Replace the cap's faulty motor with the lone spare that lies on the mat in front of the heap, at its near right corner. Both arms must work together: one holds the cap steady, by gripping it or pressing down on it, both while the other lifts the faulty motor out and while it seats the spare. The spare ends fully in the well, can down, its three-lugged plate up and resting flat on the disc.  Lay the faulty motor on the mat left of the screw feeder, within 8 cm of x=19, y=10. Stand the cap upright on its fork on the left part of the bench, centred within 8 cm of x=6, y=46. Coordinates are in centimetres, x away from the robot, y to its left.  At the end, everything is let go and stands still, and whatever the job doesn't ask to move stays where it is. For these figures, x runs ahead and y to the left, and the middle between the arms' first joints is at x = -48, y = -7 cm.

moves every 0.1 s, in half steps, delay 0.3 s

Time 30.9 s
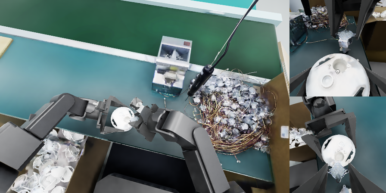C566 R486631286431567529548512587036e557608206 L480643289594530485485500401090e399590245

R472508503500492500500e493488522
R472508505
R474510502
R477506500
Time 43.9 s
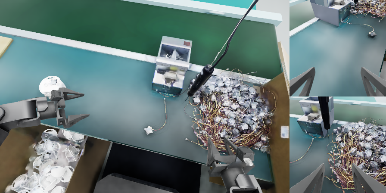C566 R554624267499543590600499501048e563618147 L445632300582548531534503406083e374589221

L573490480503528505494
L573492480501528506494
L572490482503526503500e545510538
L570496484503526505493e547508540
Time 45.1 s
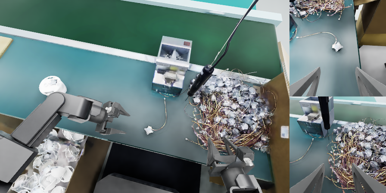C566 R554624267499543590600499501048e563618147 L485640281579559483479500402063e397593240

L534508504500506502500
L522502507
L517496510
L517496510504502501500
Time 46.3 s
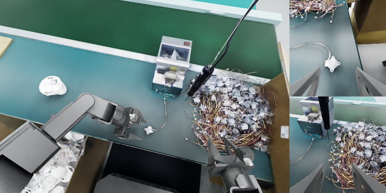C566 R554624267499543590600499501048e563618147 L497647277575561474469498405063e408592248

L503488514
L503488512
L503488514
L503490512
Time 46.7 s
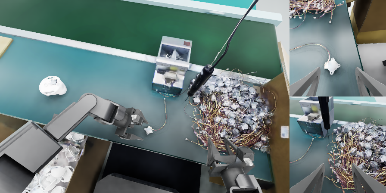C566 R554624267499543590600499501048e563618147 L498647278575561474468498405063e409592248

L501494506
hold
hold
hold
L510512500
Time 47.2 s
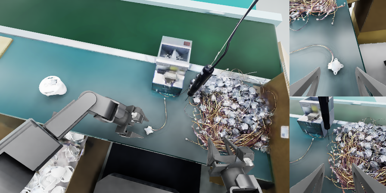C566 R554624267499543590600499501048e563618147 L498645279575561475468500405063e409591249

L518520499
L516518498
L513514501
L508514506
L509516504
L509514502
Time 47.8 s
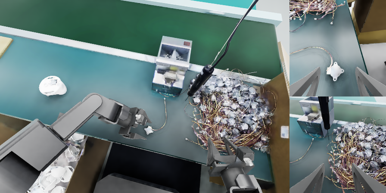C566 R554624267499543590600499501048e563618147 L501648279575561474468500405063e412592249

L504508501
L500508502
L502512501
L502516501
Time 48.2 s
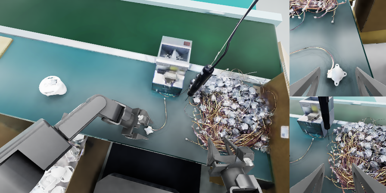C566 R554624267499543590600499501048e563618147 L503651279575561474468500405063e414592250

L502510501
L501502504
L499498504
L499498504
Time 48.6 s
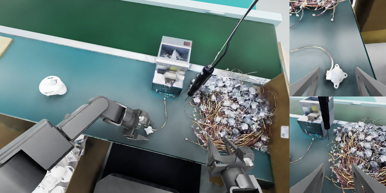C566 R554624267499543590600499501048e563618147 L503653278575561474468499405063e415592250

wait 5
L498502500500500500494
L498500500500500500494
L500500500500500500488
L500498500500500500488
L500500500500500500488
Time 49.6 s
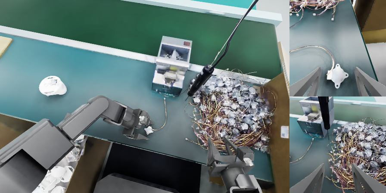C566 R554624267499543590600499501048e563618147 L503653279575561475468500405059e416592250

L500498500500500498488
L500498500500500498488
L498502500500500500488
L498502500500500502488
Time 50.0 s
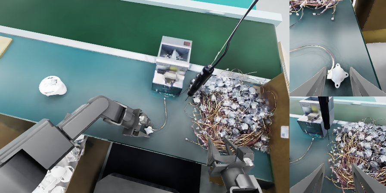C566 R554624267499543590600499501048e563618147 L503653279575561475468500405040e416592250

L498502500500500502494
L500500500500500500494
L500500498498500500494
L498502500498500500504
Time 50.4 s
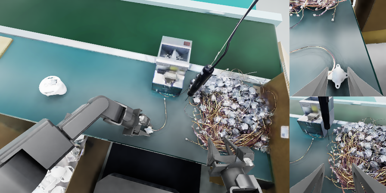C566 R554624267499543590600499501048e563618147 L503653279575561474468500405033e416592251

hold
hold
hold
hold
L491476496500488500500
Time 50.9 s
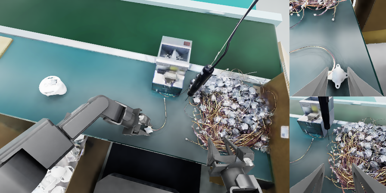C566 R554624267499543590600499501048e563618147 L503653279575561474468500405033e416592251

L480450493500476500500
L458442488502468493500
L439458487501466498500
L433468496501466496500
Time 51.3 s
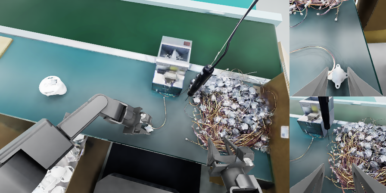C566 R554624267499543590600499501048e563618147 L503647281576562481477499403033e412594247

L434470506503466495500
L428480510501464498500
L428484508501464498500
L438484516500464498500
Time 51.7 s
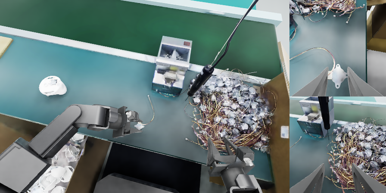C566 R554624267499543590600499501048e563618147 L493642282578562499500499400033e399599235

L448486523501466498500
L463486540501468496500
L467494550501470498500
L485500562500476498500
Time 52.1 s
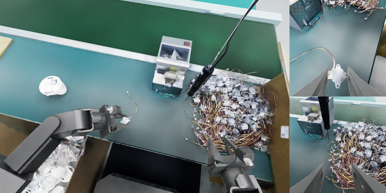C566 R554624267499543590600499501048e563618147 L480640288575562521527499404033e390600226

L499506568500480498500
L510504565500484500500
L515496568502484500500
L514502571502482500500
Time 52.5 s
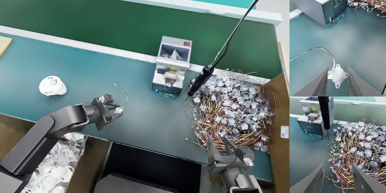C566 R554624267499543590600499501048e563618147 L474640298570562535545499411033e391601224

L519506574500482498500
L519506576500484498500
L517506576500484500500
L515508575500482500500
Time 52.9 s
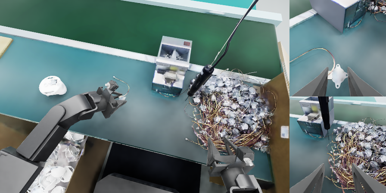C566 R554624267499543590600499501048e563618147 L477641312565562543555500417033e399602231

L516516564500484500500
L515522552500488500500
L511524543498490500500
L504516526498494500500
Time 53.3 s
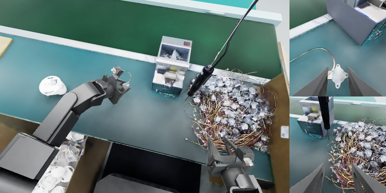C566 R554624267499543590600499501048e563618147 L480642327560562551565500424033e408600239

L503518512
L503524503
L504526501
L506520500
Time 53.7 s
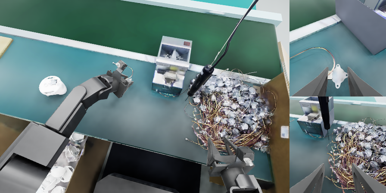C566 R554624267499543590600499501048e563618147 L482645334557562554569499428033e414598245

L505512503
L505506503
L504506501
L506508500
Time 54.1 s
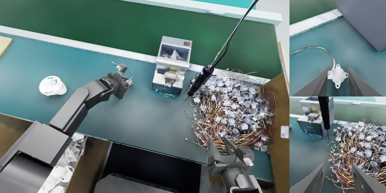C566 R554624267499543590600499501048e563618147 L481651335556562554570499428033e416597246

L506510500
L506506500
L506502500
L506500499
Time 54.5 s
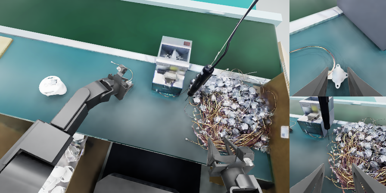C566 R554624267499543590600499501048e563618147 L481653335556562554570499428033e417597246

L506502499
L506500499
L506500499
L506502499
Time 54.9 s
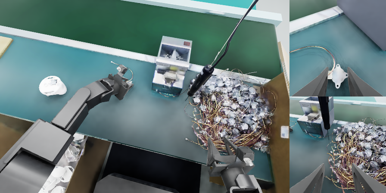C566 R554624267499543590600499501048e563618147 L481653335557562555570499428033e417597246

L506500499
L503500497
hold
hold
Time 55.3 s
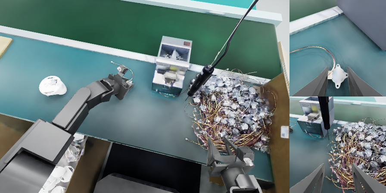C566 R554624267499543590600499501048e563618147 L482653335557562555570500428033e417597247

L500500500500500500508
hold
L500500500500500500533
L500498500500500500533
L500500500500500500522
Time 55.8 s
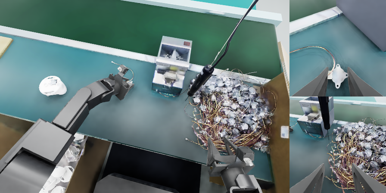C566 R554624267499543590600499501048e563618147 L482653335557562555570500428034e417597247

L498500500500500500505
hold
hold
hold
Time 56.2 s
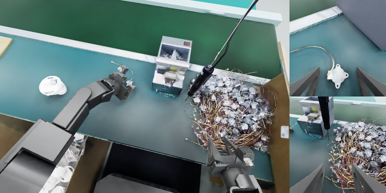C566 R554624267499543590600499501048e563618147 L482653335557562554569500428065e417597246

L487486489
L473474476
L464450464
L446448456
L453432452
L463420452505500497500
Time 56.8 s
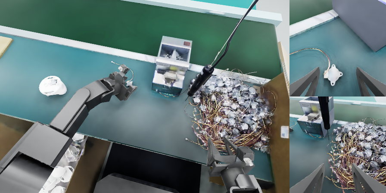C566 R554624267499543590600499501048e563618147 L482649332557563553568500427066e414599244

L471432460505500497500
L476450469
L483474484
L488488493
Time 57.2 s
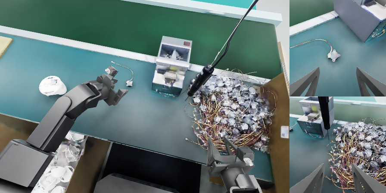C566 R554624267499543590600499501048e563618147 L474638323556563554569500428066e404602234

L487500497
L487502497
L487502497
L489502499
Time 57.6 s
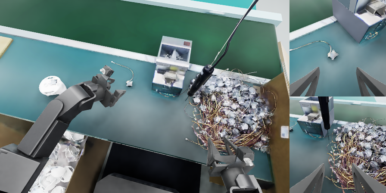C566 R554624267499543590600499501048e563618147 L473633320557562554569500427066e400603231

L496502499
hold
hold
hold
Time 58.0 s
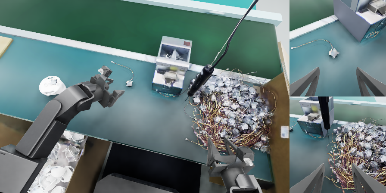C566 R554624267499543590600499501048e563618147 L471634320557562554569500428066e400603230

hold
hold
hold
hold
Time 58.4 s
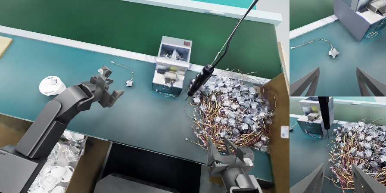C566 R554624267499543590600499501048e563618147 L471634320557562554569500428066e399603230

hold
hold
hold
hold
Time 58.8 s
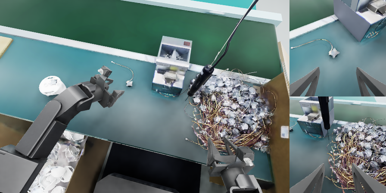C566 R554624267499543590600499501048e563618147 L471634320557562554569500428066e399603230

hold
hold
hold
hold
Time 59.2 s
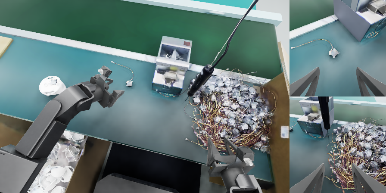C566 R554624267499543590600499501048e563618147 L471634320557562554569500428066e399603230

done
